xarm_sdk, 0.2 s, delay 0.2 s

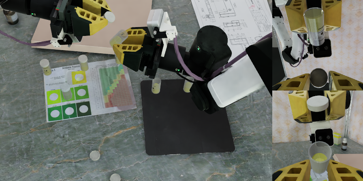R 357 31 175, 23 97 12, 97 -23 -1, 19. L 362 59 244, -19 -97 -12, 98 -21 8, 22. Camera -112 2 711, 55 -1 -83, 0 -100 1
right.set_servo_cartesian([356.8, 30.9, 174.5, -2.8, -83.2, -100.4])
right.set_gripper_position(178)
left.set_servo_cartesian([362.3, 59.0, 243.5, 144.8, 81.7, 43.2])
left.set_gripper_position(197)

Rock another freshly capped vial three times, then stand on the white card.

right.set_servo_cartesian([357.3, 33.8, 171.2, -9.2, -83.8, -93.1])
right.set_gripper_position(0)
left.set_servo_cartesian([361.7, 55.1, 229.0, 186.9, 84.0, 84.7])
left.set_gripper_position(0)
